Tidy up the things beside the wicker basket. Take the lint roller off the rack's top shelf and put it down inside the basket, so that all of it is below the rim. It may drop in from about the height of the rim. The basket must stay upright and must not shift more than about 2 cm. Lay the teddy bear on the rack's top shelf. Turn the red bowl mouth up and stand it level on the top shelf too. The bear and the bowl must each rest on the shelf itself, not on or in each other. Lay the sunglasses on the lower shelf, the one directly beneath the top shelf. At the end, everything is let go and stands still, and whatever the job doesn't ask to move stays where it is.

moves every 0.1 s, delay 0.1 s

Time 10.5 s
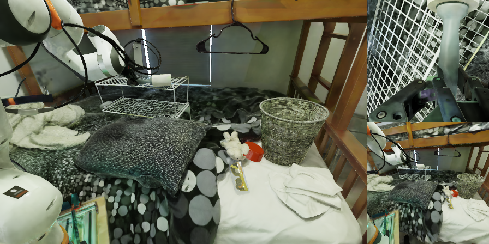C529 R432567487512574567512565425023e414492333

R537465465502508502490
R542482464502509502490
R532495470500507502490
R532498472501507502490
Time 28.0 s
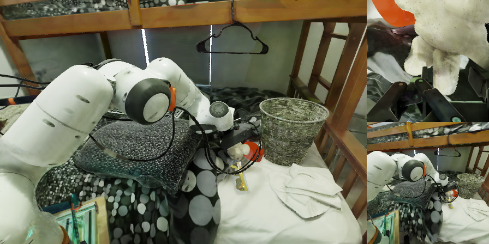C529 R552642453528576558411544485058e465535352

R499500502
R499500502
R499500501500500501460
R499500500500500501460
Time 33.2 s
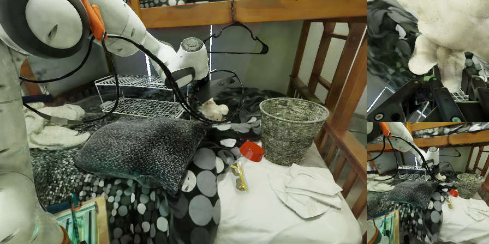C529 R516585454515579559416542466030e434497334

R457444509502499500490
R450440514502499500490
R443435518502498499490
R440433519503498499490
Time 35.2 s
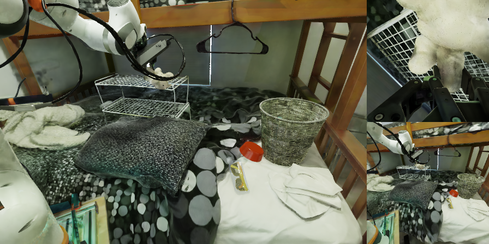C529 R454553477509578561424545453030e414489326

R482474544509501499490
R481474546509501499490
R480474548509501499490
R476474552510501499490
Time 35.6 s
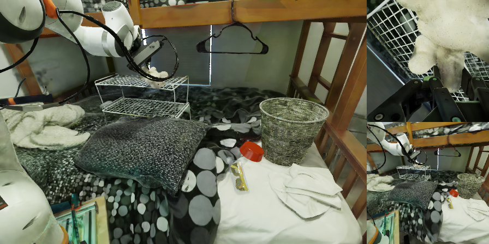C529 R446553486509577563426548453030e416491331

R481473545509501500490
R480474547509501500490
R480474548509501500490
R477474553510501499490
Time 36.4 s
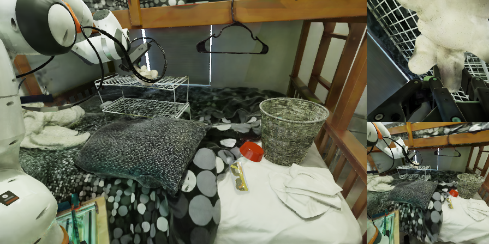C529 R430555503510573568429553453030e419497344

R482474545509501500490
R480474547509501500490
R480474549509501499490
R477474552510501498490
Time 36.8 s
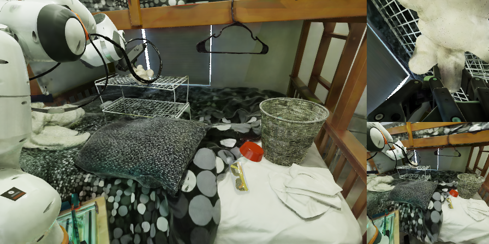C529 R423556512509571570431555454030e419502351

R482475545509502499490
R481479545508502499490
R481480546508502499490
R481481546508502499490
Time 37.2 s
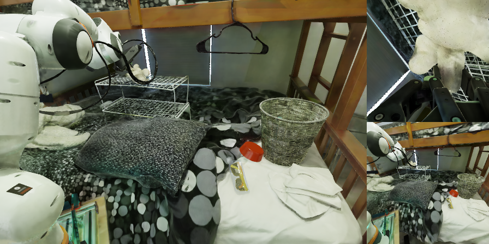C529 R415557521509568573432558455030e417507359

R484480541507502500490
R488483536506503500490
R493484531506503500490
R495485528506504500490
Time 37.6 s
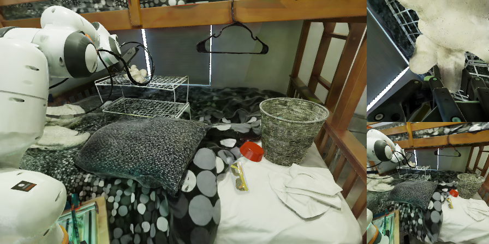C529 R410559529509566574433559455030e415514365

R495488525505503500490
R495489522505503500490
R495489520505503500490
R495489519504503501490
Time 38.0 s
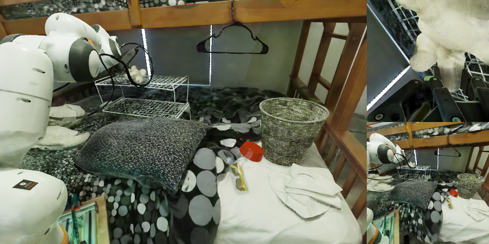C529 R408561533509565575434560456030e415518369

R495490518504503501490
R495491518504503501490
R495490516504503501490
R496489514504503501490
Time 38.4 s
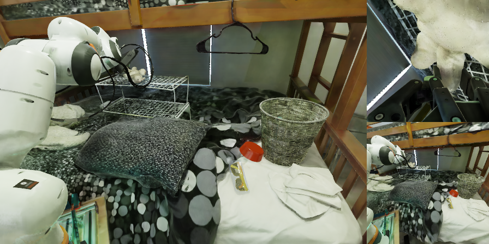C529 R408562535509565575434561456029e414520370

R496488512503503501490
R497488511503503501490
R497488510503503501490
R497488510503503501490
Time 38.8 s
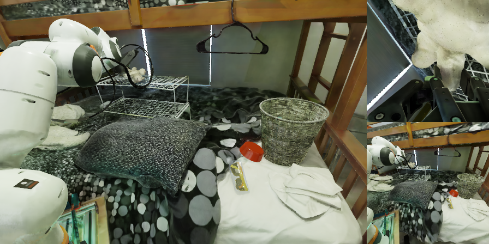C529 R407562536509565576433561456029e414521371

R497488509503503500490
R498488507503502500490
R500489505
R503490503
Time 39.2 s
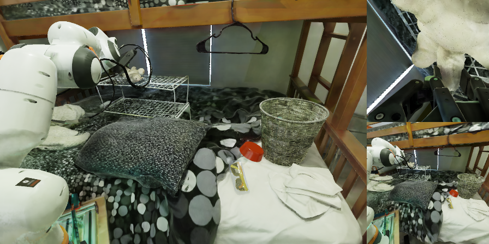C529 R406561538511564576432561459028e412523373

R505491501
R505492499
R503494499
R501497498
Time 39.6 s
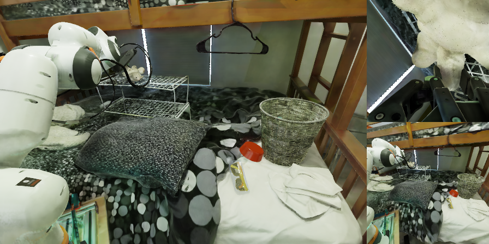C529 R406560539511562577432561460028e412523373

R501498498
R500499497
R500499497
R500499497
R500499497
R500499497
R500500497
R500500497
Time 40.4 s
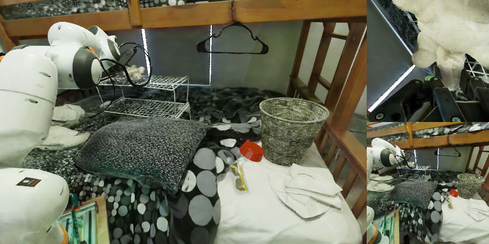C529 R407559539511562578432562460028e412523373

R500501497
R500502498
R500502498
hold
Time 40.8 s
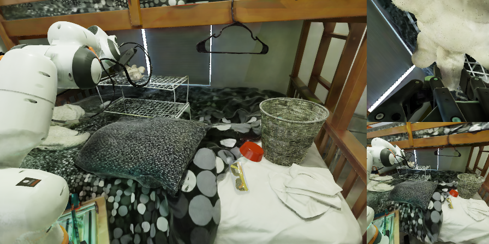C529 R407559538512562577432562460028e412523373

hold
hold
hold
hold
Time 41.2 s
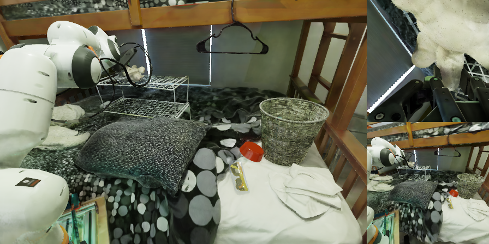C529 R407559538512563577432562460029e412523372

hold
R499500501500500500525
R500500501500500500525
R500500501500500500525
R500500501500500500518
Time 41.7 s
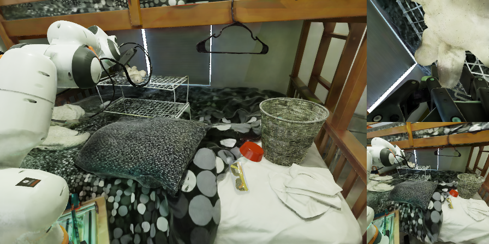C529 R407559538511563577432562460040e412522372

R500500501500500500509
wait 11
R498493492
R497485482
R499478469500502501500
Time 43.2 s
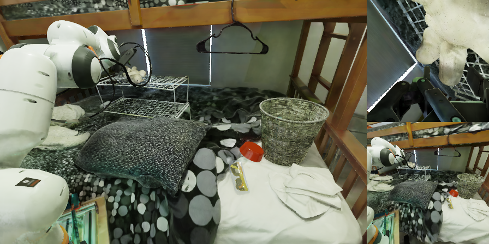C529 R406558538511562577432562460053e412521372

R502475457500504503500
R506475448500506504500
R507484454499505504500
R515493452499509506500
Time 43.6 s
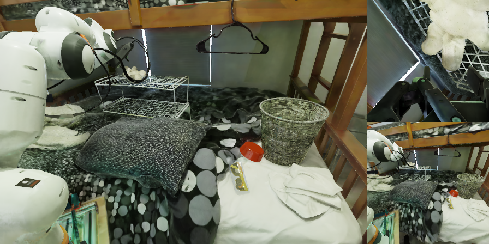C529 R406550531512562578430561462053e412514365

R522501451500513509500
R524504455500514510500
R528504452501516511500
R530502450501517512500
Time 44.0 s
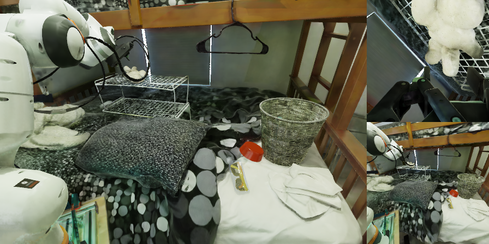C529 R411548521515563576422555470053e413505356

R527502453501516511500
R528501451501517512500
R528500450502517512500
R526501454502516511500
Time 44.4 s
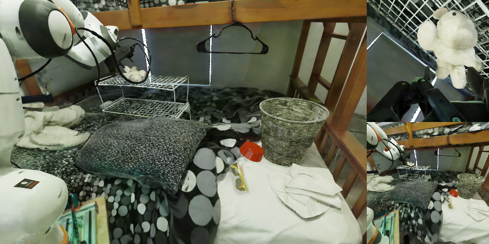C529 R420548511520565573413546484053e413499348

R527501453502516512500
R528501451502517513500
R526501455502516512500
R528502454502517512500
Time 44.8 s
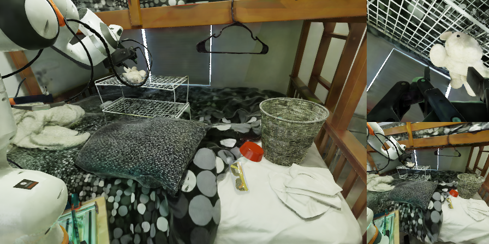C529 R428548500525567570407537498053e413494340

R529503454502518513500
R526504458501516512500
R529506457501517512500
R531508456501519512500
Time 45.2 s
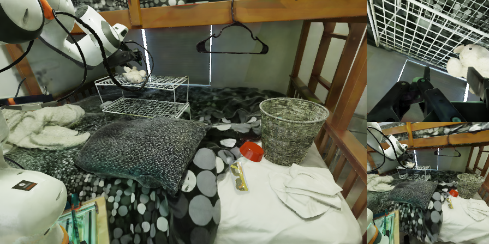C529 R436548491529568567405527514053e413491332

R529509460501518511500
R531510460501518511500
R533511460501519511500
R531511463501518511500
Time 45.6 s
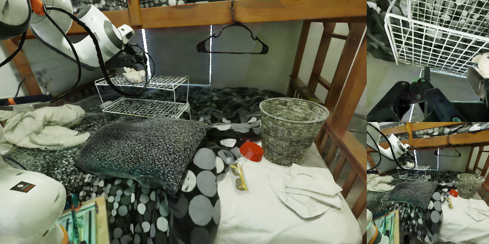C529 R446550482533570563406518530053e413489327

R533513464502519511500
R534514464502519511500
R532514467502518510500
R534515467502519510505
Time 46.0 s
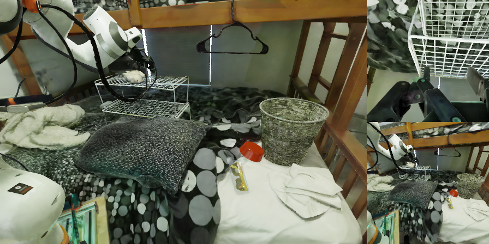C529 R456554474537572558411509546053e413489323

R535515466502520510505
R532514468501519509500
R534514468502519509500
R535514467502520509500
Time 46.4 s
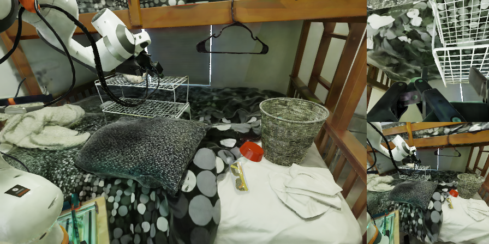C529 R467558467541575552420501561058e414488322

R533514469502519509500
R534514468502519509500
R534515468502519510500
R531514470502518509500
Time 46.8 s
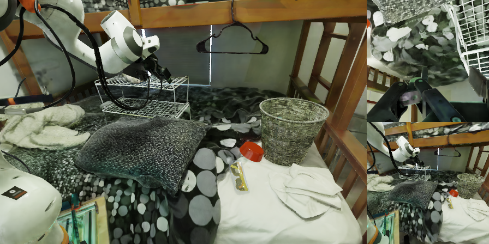C529 R478562460544577546432495574058e415488321

R532515470502519510505
R533516470502520510505
R531516472502519510500
R533517473503519510500
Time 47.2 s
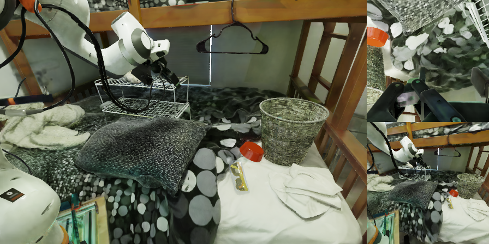C529 R488566452546580539447489584064e416488321

R534518473503520510500
R532518476502519510500
R533520476502520510500
R535520477502520510500
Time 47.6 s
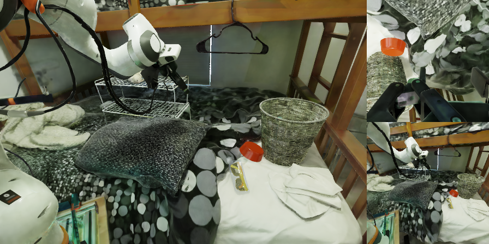C529 R499570444545583533463484592064e418489321

R533517480502519509500
R535518481502520509505
R537519481503522509505
R532518485502519508500
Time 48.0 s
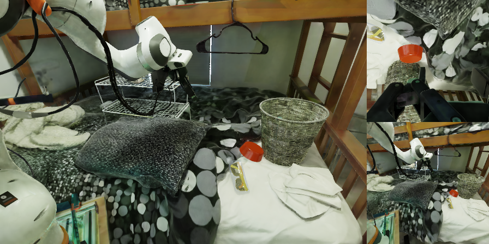C529 R508575436544586526482481596066e420489322

R533520485502521508500
R534523484502523509500
R528519488502520507500
R530523488502521507500
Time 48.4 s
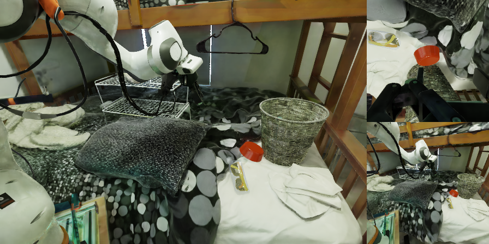C529 R517581430542589519502479598069e424491326

R531526487502523507500
R524521490501519506500
R526525490501521506500
R526528489501524507500
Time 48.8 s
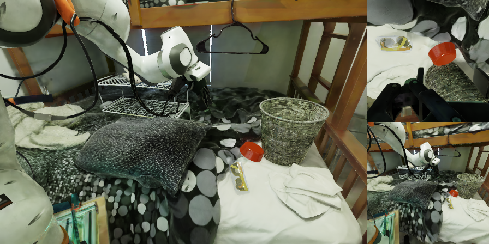C529 R525587426540591512521478595069e428493330

R528534488501528507500
R529538488501530507500
R527542490500530506500
R525543492500530505500
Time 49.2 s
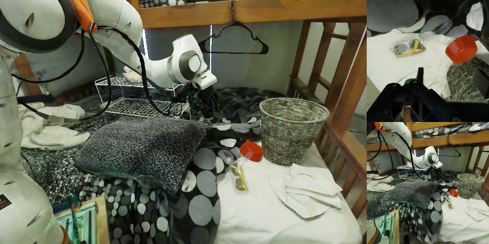C529 R531597421537593502545480587069e432497335

R524543493499530505500
R523543494499531505500
R523543494499531505500
R524543494500531504500
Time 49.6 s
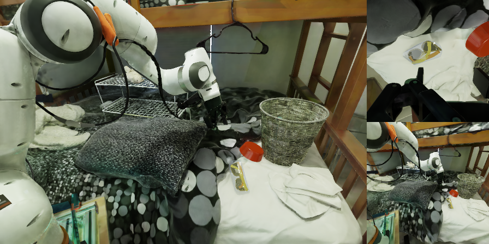C529 R536609417531595491568484571069e438503343

R524543494500531504500
R524543494499531504500
R523540494499529504500
R521536496499526503500
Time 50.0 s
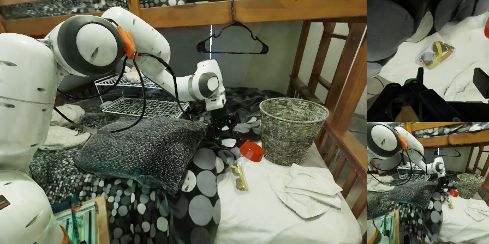C529 R541622413523596482586488549069e445512350

R519530498500522503500
R514520501500516502500
R512516501500514502500
R510513501500512502500
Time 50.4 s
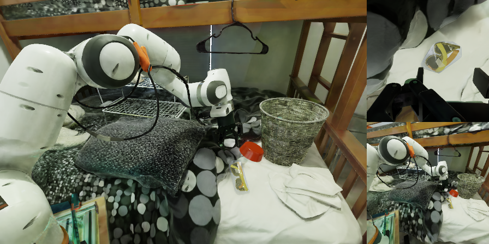C529 R546631411517596478594491532069e450520355

R509512501500512502500
R508512500500511501500
R508511500500510501500
R507511500500509501500
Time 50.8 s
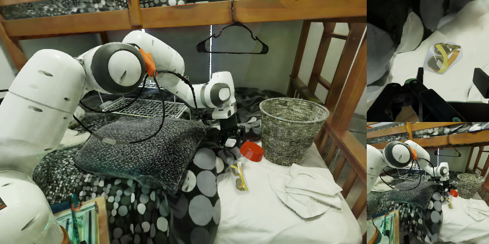C529 R547634411514596476597492524069e452524357

R507511500500509501500
R507510500500509501500
R505507501501508501500
R504505501501506501500
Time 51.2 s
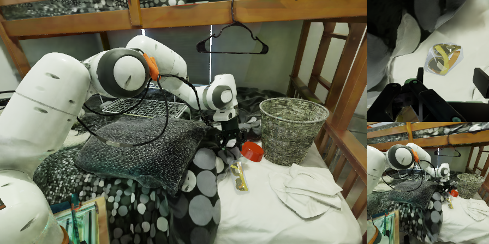C529 R548637410512596475598493518069e454527358

R503503502501504501500
R502501502501504501500
R502501502500504501500
R501501501500503501500
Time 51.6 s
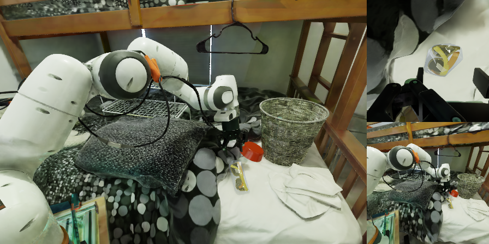C529 R549637410511596475598493517069e454528358

R502501501
R502502500
hold
hold
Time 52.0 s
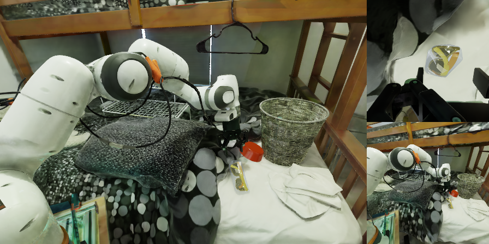C529 R549637411510596475599494515069e455529358

hold
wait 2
R501507496500502500500
R502516492500504500500
R504529486500507500506
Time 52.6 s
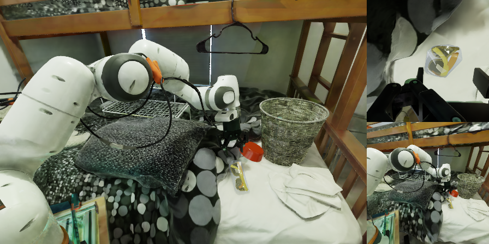C529 R550638410510596474599494513069e455530359

R507539482500508500506
R508537484501506499505
R509537488502504499500
R507533492502502498500
